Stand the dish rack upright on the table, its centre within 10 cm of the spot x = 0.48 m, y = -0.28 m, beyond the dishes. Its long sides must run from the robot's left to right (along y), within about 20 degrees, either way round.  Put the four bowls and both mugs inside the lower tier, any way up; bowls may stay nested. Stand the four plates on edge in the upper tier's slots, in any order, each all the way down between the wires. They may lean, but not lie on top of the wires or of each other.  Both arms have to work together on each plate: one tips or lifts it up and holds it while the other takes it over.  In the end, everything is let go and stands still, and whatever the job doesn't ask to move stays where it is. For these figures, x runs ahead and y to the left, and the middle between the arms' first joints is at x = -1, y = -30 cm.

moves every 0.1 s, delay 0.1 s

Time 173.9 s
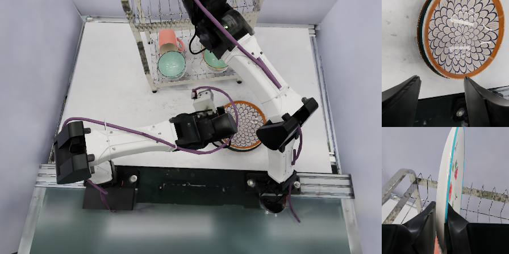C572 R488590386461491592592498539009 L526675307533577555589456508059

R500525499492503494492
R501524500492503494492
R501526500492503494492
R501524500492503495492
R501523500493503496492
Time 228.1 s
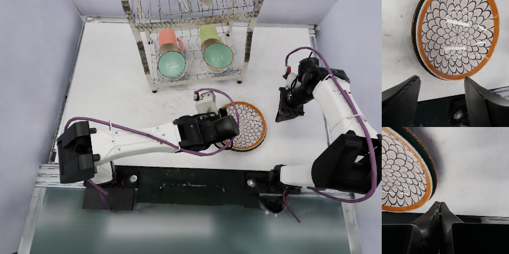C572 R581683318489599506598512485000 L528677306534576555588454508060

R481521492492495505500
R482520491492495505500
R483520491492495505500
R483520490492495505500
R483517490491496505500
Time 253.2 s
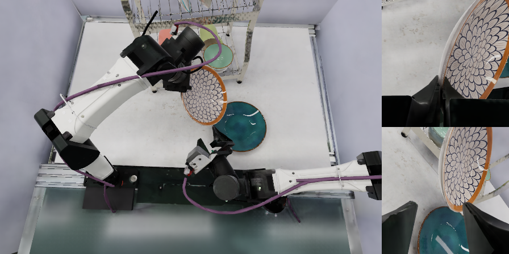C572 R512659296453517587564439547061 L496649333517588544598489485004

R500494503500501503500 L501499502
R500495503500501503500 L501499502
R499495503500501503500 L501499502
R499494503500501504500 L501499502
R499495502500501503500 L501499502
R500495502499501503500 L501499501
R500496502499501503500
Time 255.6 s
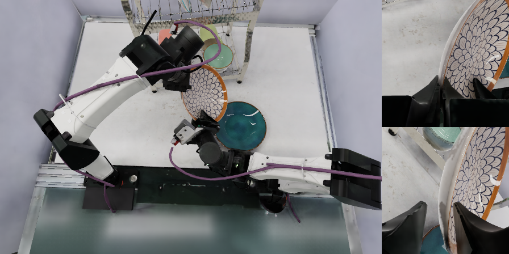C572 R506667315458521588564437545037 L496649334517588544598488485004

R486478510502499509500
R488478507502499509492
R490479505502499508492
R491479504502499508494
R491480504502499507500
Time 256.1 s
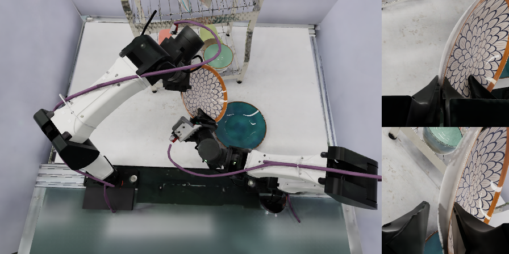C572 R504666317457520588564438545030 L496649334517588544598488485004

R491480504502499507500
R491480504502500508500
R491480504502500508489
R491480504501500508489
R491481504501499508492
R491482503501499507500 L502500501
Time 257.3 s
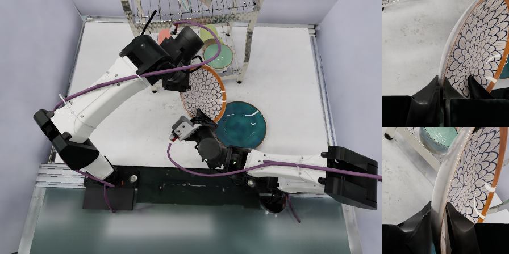C572 R505665317459519589564437543014 L495649334516588544598489485004

R490484502500499508488 L502500501
R492486501500499509490 L502500501
R494489502500499509490 L502500501
R494489502500499509490 L502500501
R494489501500499509490 L503500500
R494489501500499509490 L502500500
R494489501500499509490 L502500500
R494489501500499509490 L502500500
R494489501500499509490 L502500500
R494489501500499509490 L502500500
R494489501500499509490 L502500500
R494489501500499509490 L502500500
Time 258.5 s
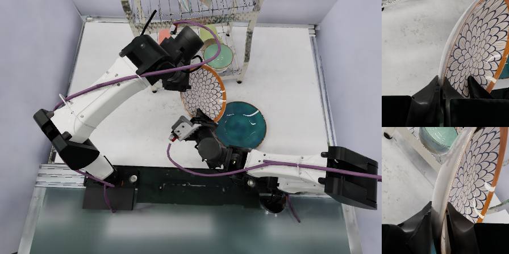C572 R505665318459519589563436543013 L495649334516588544598489486004

R495490501500499509490 L502500500
R495490500500499508490 L502500500
R495490500500499508490 L502500500
R495490500500500508490 L502500500
R495490500500500508490 L502500500
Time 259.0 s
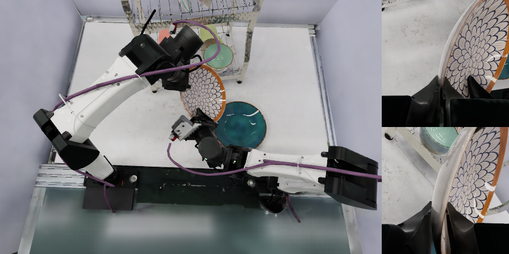C572 R505665318458519589563436544013 L495649334516588544598489486004

R495490500500500508490 L502500500
R495490500500500508490 L502500500
R495490500500500508490
R496490500500500508490
R496490500500500508490
R496491499500500507490
R496491499500500506490
R496491500500500506490
R496491500500500506490
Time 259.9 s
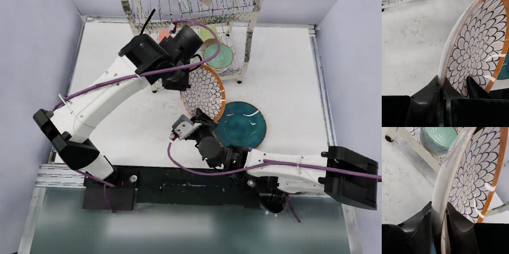C572 R504665318458519589565438544013 L495649334517588545598488486005

R497491500500500506490
R497491500501500506490
R497491499501499505490
R497491500501499505490 L501501500500500500530
R497491499501500505490 L501501500500500500530
R497492499501499503490 L498503498499500502525
R502496500503500496490 L488507494497499506500
R504498501504500493490 L486509493497498508500
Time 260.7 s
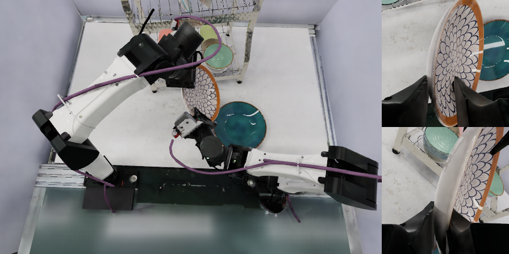C572 R502663318455516588572448546011 L499647336524585547597481484034

R504498500504500491490 L485510493496498508500
R504498499505500490490 L485511493496498509500
R504499499505500490490 L481499485496498509500
R505499500505500489490 L476487478496498509500
R505500500505500489490 L472475470496498509500
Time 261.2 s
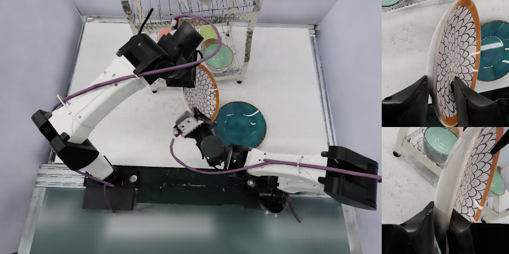C572 R502662318455514588574451546011 L499645336525584548597480484034

R507504500504500487490 L472482471495498510500
R507506499504500485490 L459496467494498511514
R508506500504501485490 L445513466492497513514
R509506500504501485490 L432525465490496516511
R510506501504502485490 L442524473491496516500
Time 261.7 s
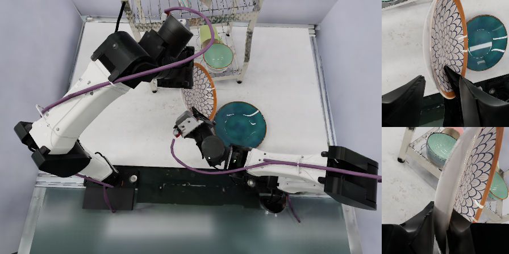C572 R501661318453513587574453547011 L495635329531582549595475480048

R513491501505501488490 L442525479493496515512
R515476501506500491490 L441530480492497516512
R517462500507499494490 L434538476491497517508
R517463501507500495490 L443530480492497516500
R517458502507500496490 L458524485493498515500
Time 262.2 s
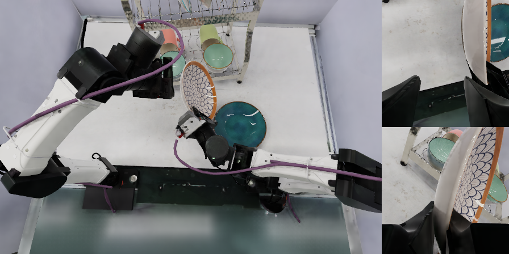C572 R502657317449511586574455550011 L480637323530582549595476483060

R515457503507500496490 L471522490493498514500
R514452503507499496490 L476527492491498515500
R512459502507500496490 L476528492490497516500
R513456502507500497490 L475527492491497516500
R513457501507500497490 L475526492491497516500
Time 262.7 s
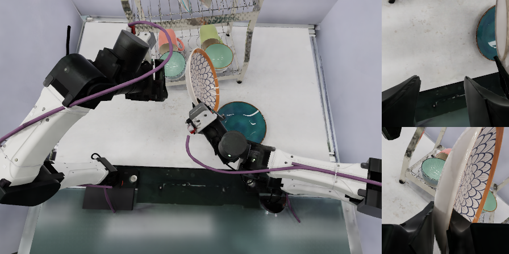C572 R504642317446502584577461550011 L478636322531581550595475481060

R514453501507499498490 L475526492491497516500
R513459501507500497490 L475527491490496516500
R513455502507499499490 L487534487491495512500
R513455502507499499490 L500541483491493508500
R514451503507498500490 L512547479491492505500
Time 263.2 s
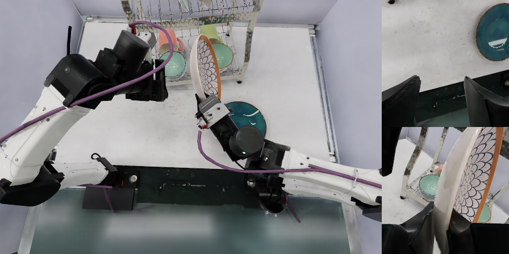C572 R506629317444495583579467551011 L478637322532581550595475481060

R513458501506499498490 L507539481492492506500
R513455502507498500490 L508535486494489504500
R513454503507498500490 L508536489496487503500
R514450505507498501490 L513542487496486502500
R512458503507499500490 L505538488496488505500
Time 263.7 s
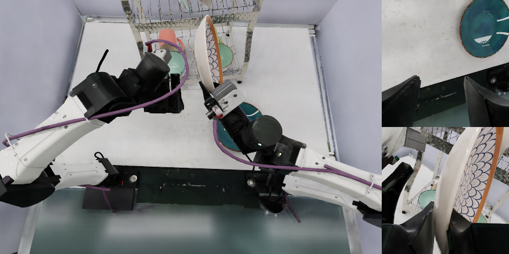C572 R508616319442488581580473553011 L490645315539579547592465483060

R513455505507498501490 L506537491497487504500
R513455507507497501490 L507537494498485504500
R514450512507497502490 L512543491498485503500
R512457508507498501490 L505540492498487506500
R508459511507497501490 L506541496498486505500
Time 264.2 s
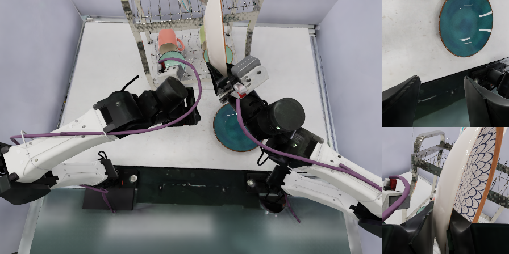C572 R513602324442480579582480554011 L503651309547575547587453488060

R506464515507496500490 L508544498499485505500
R507462522506496500490 L513551496499485504500
R507468517506498499490 L506549497498487508500
R507466516507498500490 L507548499499486507500
R507465517507497501490 L508546501500485505500
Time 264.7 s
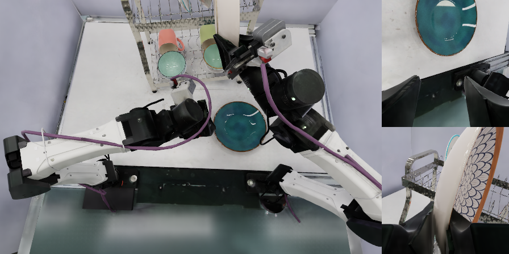C572 R516591333442474577581486557011 L514657303553570547582443493060

R508461525508497502490 L513551498501485504500
R509465521508499501490 L505550498500487508500
R509464521509500502490 L502549505501487508500
R507460521510498503490 L499548512502487509500
R508453527511498504490 L500552515502487509500
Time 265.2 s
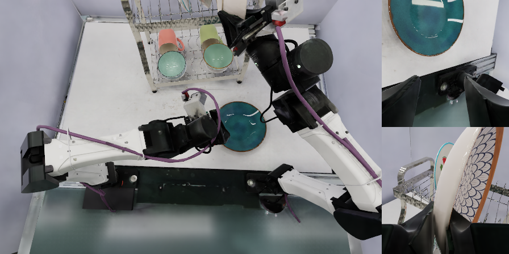C572 R517587344440473575579492560011 L526663299558565549575434499060

R510457520512500503490 L494551513501488512500
R510460521511502503490 L490551515501490513500
R507462522511501502490 L486549518501491514500
R506458530511501502490 L485551522502492515500
R507463523511503501490 L482550518501492517500
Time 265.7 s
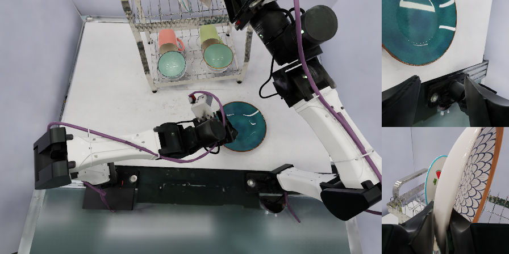C572 R518581357438469572577496564011 L534668301560561551571430501060

R507470525510504500490 L476547516501492518500
R504474526509504499490 L472541512501493518500
R502471534509504499490 L471538511501493517500
R505474526510505498490 L471539511501493518500
R505479527508506497490 L470540510500493518500
